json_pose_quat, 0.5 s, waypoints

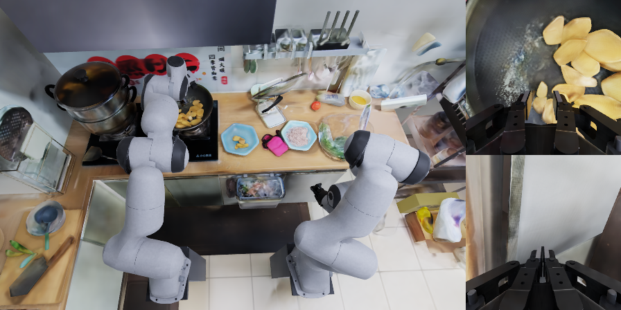R 352 -425 270, 68 17 -71, -69 -17 -70, 2. L 793 281 508, 17 16 -97, -79 -57 -23, 29. Camera -85 6 1531, 47 0 -88, -3 -100 -2
{"right": {"position": [0.352, -0.425, 0.270], "rotation": [0.301, -0.729, 0.569, -0.234], "gripper": 0.002}, "left": {"position": [0.793, 0.281, 0.508], "rotation": [0.109, -0.885, 0.451, -0.041], "gripper": 0.029}}

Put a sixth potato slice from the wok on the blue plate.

{"right": {"gripper": 0.000}, "left": {"position": [0.808, 0.291, 0.437], "rotation": [0.108, -0.899, 0.421, -0.049]}}
